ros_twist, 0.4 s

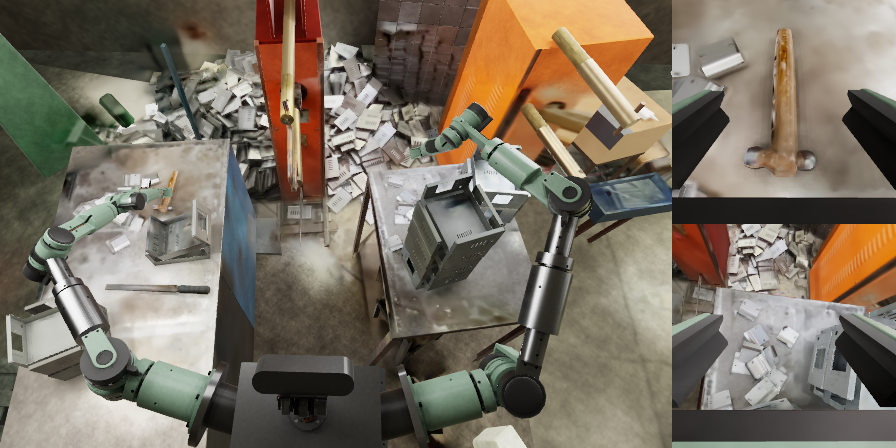R 752 -344 366, 57 -7 -82, 17 -96 20, 73. L 774 676 53, 67 -1 -74, -1 -100 0, 75. Camera -104 -48 1385, 49 1 -87, 3 -100 1

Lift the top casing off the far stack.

right_twist: {linear: {x: 0.000, y: -0.013, z: 0.003}, angular: {x: 0.01, y: 0.02, z: -0.02}}
right_gripper: {position: 0.075}
left_twist: {linear: {x: 0.000, y: 0.000, z: 0.000}, angular: {x: 0.00, y: 0.00, z: 0.00}}
left_gripper: {position: 0.075}
